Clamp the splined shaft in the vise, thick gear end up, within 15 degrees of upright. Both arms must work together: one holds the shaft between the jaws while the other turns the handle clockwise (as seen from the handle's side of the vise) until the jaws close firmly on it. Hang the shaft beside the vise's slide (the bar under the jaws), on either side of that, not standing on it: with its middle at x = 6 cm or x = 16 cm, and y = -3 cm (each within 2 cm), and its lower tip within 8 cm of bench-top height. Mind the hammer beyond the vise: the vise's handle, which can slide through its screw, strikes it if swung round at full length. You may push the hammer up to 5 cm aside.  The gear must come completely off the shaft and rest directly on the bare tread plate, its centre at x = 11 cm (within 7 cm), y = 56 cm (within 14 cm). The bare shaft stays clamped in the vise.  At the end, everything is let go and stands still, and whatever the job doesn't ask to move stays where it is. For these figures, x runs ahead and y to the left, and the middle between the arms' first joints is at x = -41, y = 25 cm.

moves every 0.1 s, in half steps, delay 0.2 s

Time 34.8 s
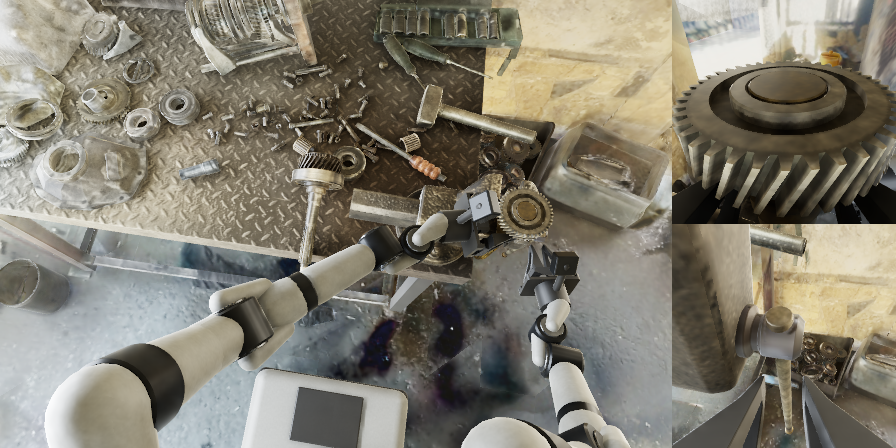C570 R607748325500529596600498501024e578671228 L582705324599511511512500401052e466671269

hold
hold
hold
hold
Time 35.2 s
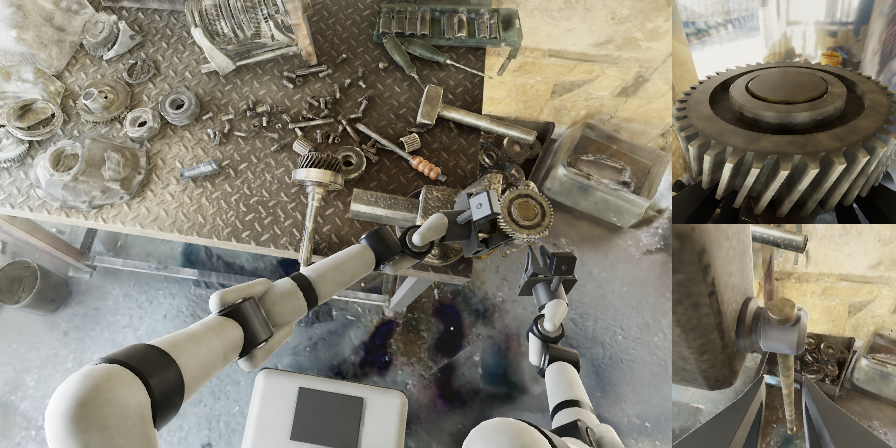C570 R606749325500530595600498501024e576672229 L582705324599511511512500401052e466671269

R502502514500502500500
R502506524
R498508529498502502500
R494498525
R497500521
